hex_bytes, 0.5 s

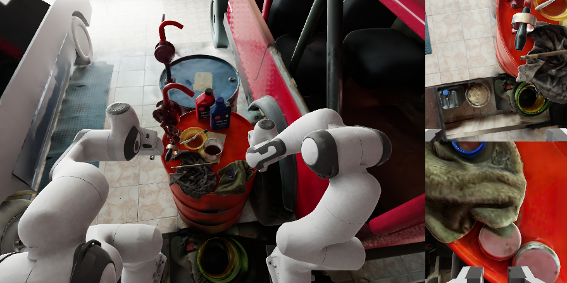R 238 1028 606, 1 100 0, -19 0 98, 18. L -275 805 476, 0 100 -1, 100 0 0, 78. Camera 1101, 1 82 57, 100 -2 0

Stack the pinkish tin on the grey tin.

89682898D7EB80A7B7C50800800800800800800000
